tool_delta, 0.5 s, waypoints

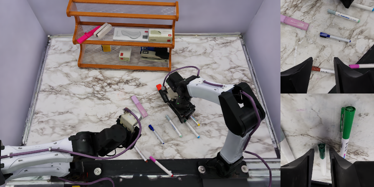R 206 947 399, 0 100 0, 82 0 57, 29. L -17 821 288, 63 48 61, 73 -10 -68, 40. Camera 962, 0 87 49, 100 0 0

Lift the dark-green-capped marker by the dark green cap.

R502501489500504500471 L500500500500500500499
